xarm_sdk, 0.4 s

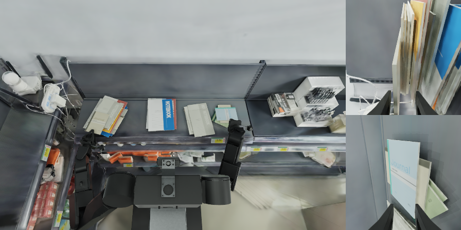R 474 -412 73, 83 0 -56, -56 0 -83, 25. L 389 464 85, 98 -18 0, 0 1 -100, 29. Camera -149 4 1238, 50 -3 -87, -1 -100 3
right.set_servo_cartesian([474.1, -412.0, 73.4, -124.4, -0.1, -89.9])
right.set_gripper_position(214)
left.set_servo_cartesian([388.6, 464.3, 85.0, -90.0, 0.4, -100.3])
left.set_gripper_position(244)

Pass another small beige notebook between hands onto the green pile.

right.set_servo_cartesian([475.1, -408.5, 72.1, -123.9, 0.7, -89.8])
right.set_gripper_position(217)
left.set_servo_cartesian([392.1, 464.3, 89.1, -89.5, 0.4, -99.9])
left.set_gripper_position(257)
